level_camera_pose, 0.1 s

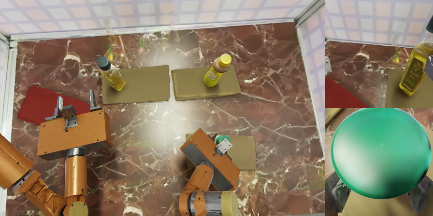R 178 624 7, 45 79 42, 68 0 -74, 35. L -230 522 124, -21 33 92, 97 0 22, 78. Camera 717, 0 98 18, 100 0 0
R545656252545579542568500426035 L442631281479533592597500522078

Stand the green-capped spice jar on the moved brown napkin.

R549660246549579538561500421000 L442631281479533592597500522077
